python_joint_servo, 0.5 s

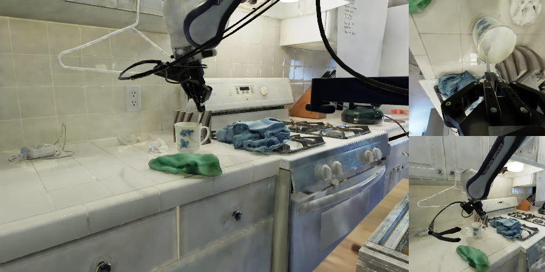R joints 25 23 -14 -109 -28 132 125, 639 52 156, 13 -40 -90, 99 -2 16, 8. Camera -28 669 249, 71 -67 -20, -69 -73 0
arm.servo_j([0.430, 0.396, -0.241, -1.906, -0.496, 2.296, 2.190])
arm.gripper.move(0.008)

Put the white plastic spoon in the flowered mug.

arm.servo_j([0.430, 0.462, -0.240, -1.882, -0.503, 2.351, 2.207])
arm.gripper.move(0.030)
